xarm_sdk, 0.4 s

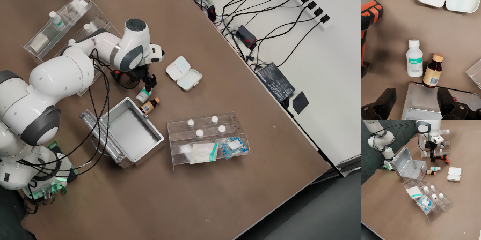R 498 58 157, -15 -11 -98, 33 -94 5, 62. Camera 299 -515 1493, 18 25 -95, 82 -58 0
arm.set_servo_cartesian([497.8, 58.2, 156.8, 177.0, 10.4, 19.0])
arm.set_gripper_position(847)

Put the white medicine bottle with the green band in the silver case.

arm.set_servo_cartesian([513.3, 73.9, 96.1, 180.1, 10.0, 20.1])
arm.set_gripper_position(850)
